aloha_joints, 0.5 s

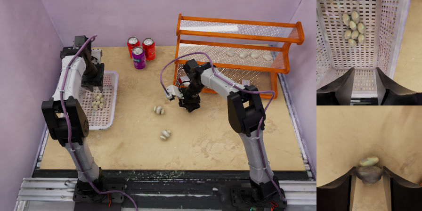R joints 27 134 110 -61 -24 -75, 394 -51 19, -13 40 -91, 97 24 -3, 42. L joints 6 111 105 -67 1 4, 400 346 154, 28 1 -96, 3 -100 0, 36. Camera -158 29 963, 51 5 -86, 3 -100 -4
[0.102, 1.934, 1.830, -1.170, 0.015, 0.067, 0.40, 0.480, 2.347, 1.927, -1.058, -0.427, -1.305, 0.48]

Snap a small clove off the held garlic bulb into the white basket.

[0.040, 1.852, 1.737, -1.125, 0.228, 0.126, 0.41, 0.503, 2.208, 1.871, -1.019, -0.406, -1.238, 0.00]
